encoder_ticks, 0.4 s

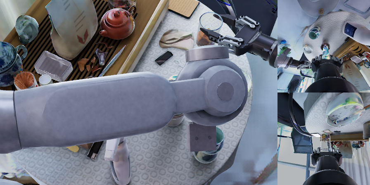R joints -62 47 10 101 -144 4 7, 557 -168 119, 84 49 -23, -50 87 0, 56. L joints -24 -60 71 -124 45 -3 78, 402 -12 151, 48 -13 -87, 26 97 0, 41. Camera 73 198 841, 44 -16 -88, -34 -94 1
1345,2586,2157,3196,415,2099,2122,56,1773,1362,2850,633,2558,2014,2934,41

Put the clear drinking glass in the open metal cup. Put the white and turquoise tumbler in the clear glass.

1345,2585,2158,3200,415,2097,2121,16,1704,1357,2871,622,2503,2031,2918,0
